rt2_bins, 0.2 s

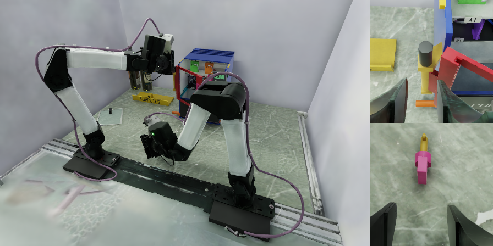R 107 99 44, 51 78 -38, 84 -54 2, 41. L 374 114 300, 97 2 -23, 2 -100 1, 24. Camera -447 -266 627, 77 29 -58, 35 -94 0

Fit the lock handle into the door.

0 128 128 127 128 128 128 134 128 128 128 128 128 128 186
